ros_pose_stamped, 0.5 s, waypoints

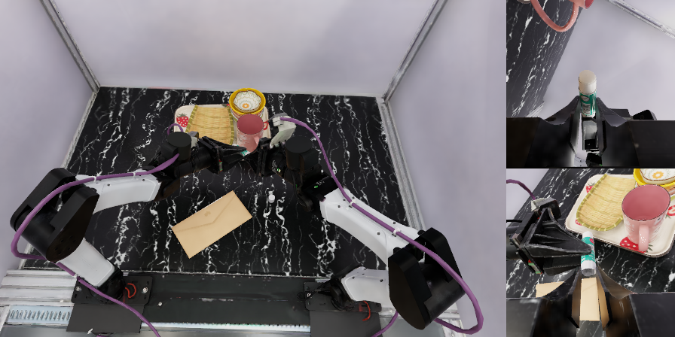R 321 -50 195, 70 65 -30, 55 -76 -34, 18. L 342 -18 178, 58 -76 -28, 45 1 89, 19. Camera -128 -50 870, 52 -1 -86, 3 -100 2
right_pose: {position: {x: 0.3206, y: -0.0504, z: 0.1947}, orientation: {x: -0.791, y: -0.150, z: -0.504, w: 0.313}}
right_gripper: {position: 0.0184}
left_pose: {position: {x: 0.3420, y: -0.0180, z: 0.1775}, orientation: {x: 0.697, y: 0.394, z: 0.084, w: 0.593}}
left_gripper: {position: 0.0186}

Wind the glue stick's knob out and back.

right_pose: {position: {x: 0.3109, y: -0.0499, z: 0.1875}, orientation: {x: -0.539, y: -0.608, z: -0.580, w: -0.059}}
right_gripper: {position: 0.0000}
left_pose: {position: {x: 0.3382, y: -0.0190, z: 0.1737}, orientation: {x: 0.703, y: 0.388, z: 0.079, w: 0.590}}
left_gripper: {position: 0.0000}
